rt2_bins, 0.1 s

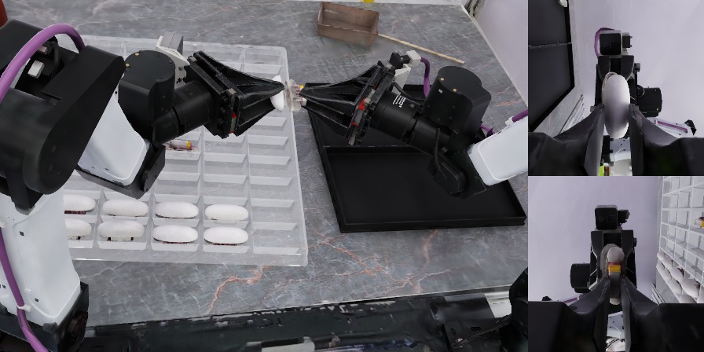R 301 -28 178, 58 82 -3, -3 -1 -100, 12. L 300 29 182, 56 -83 -1, 1 -1 100, 22. Camera -266 190 713, 61 -20 -77, -12 -98 16

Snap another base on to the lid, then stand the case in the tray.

0 128 128 128 128 128 128 255 128 128 128 128 128 128 255
